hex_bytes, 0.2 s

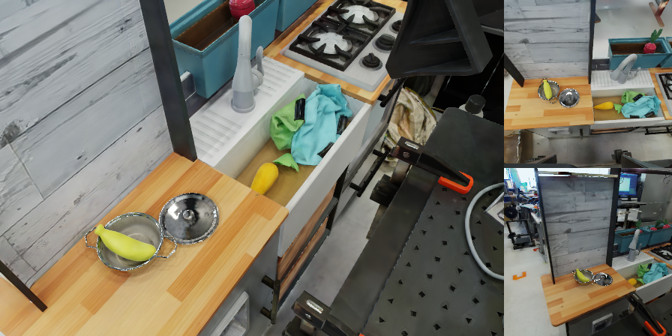R 137 205 291, -57 66 48, 63 -3 78, 74. Camera 603, 0 78 62, 100 0 0

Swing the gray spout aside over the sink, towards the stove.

85585195A76785486F0F2
